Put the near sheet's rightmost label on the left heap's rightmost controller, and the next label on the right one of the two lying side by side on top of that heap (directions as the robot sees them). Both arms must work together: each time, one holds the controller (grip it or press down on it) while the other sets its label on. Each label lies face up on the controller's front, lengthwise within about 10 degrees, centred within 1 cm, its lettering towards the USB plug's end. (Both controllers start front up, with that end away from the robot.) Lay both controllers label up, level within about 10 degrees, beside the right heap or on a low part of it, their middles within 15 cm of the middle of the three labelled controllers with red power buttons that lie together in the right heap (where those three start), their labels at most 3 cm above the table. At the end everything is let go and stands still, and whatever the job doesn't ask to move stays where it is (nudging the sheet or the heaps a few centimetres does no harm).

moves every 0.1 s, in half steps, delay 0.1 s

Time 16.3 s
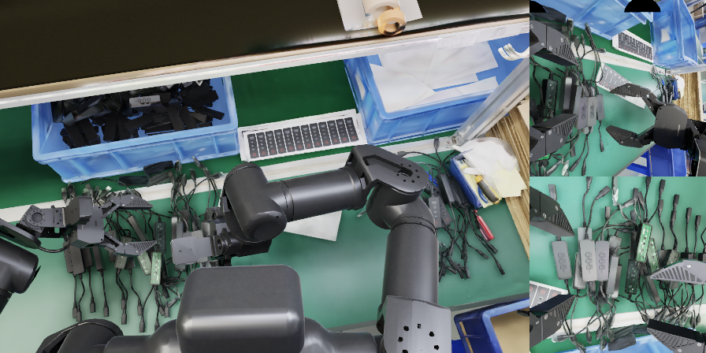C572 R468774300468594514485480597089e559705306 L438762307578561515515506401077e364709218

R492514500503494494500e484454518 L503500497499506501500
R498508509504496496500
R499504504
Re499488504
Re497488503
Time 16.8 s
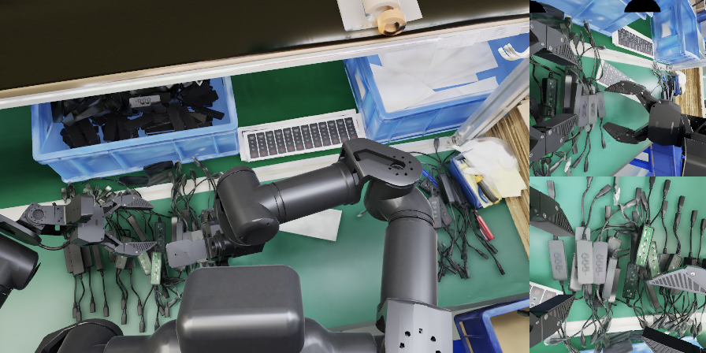C572 R467776300470594514481480596089e556700308 L438762306578562513512505401077e363708220

hold
hold
hold
R499508499
R497516497499498499500
R494520497e496478507
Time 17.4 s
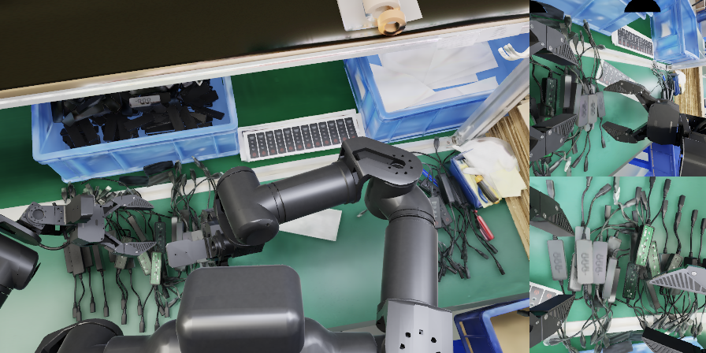C572 R467777300470594514481480596089e556699309 L438762306578561512512505401077e363708220

R493516496e495470509
R499514501500498500500
R497514500
R497514500
R497510497
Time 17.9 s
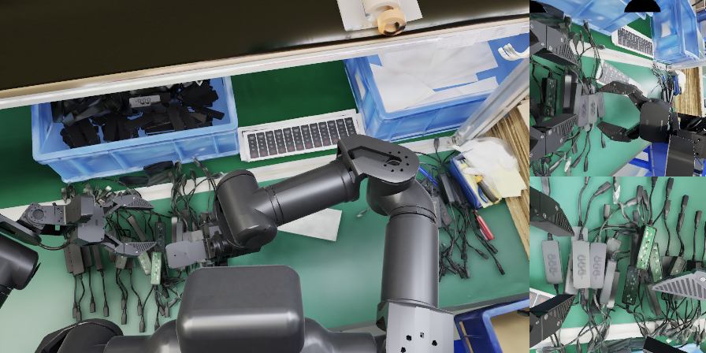C572 R466781299470595513480481596089e555696309 L438762306578561512512505401077e363708220

R497506497e496486504
R496500499e496484504
hold
hold
hold
